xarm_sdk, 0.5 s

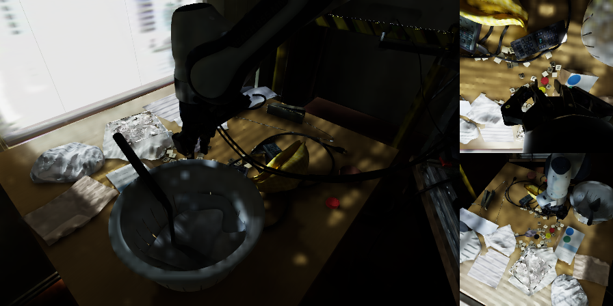R 689 -11 84, 3 2 -100, 35 94 3, 48. Camera 466 484 534, 20 -74 -64, -96 -28 2
arm.set_servo_cartesian([688.5, -11.3, 84.0, 178.5, 1.1, 159.5])
arm.set_gripper_position(461)

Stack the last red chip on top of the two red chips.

arm.set_servo_cartesian([715.3, -14.1, 57.9, 180.0, 0.0, 156.1])
arm.set_gripper_position(465)
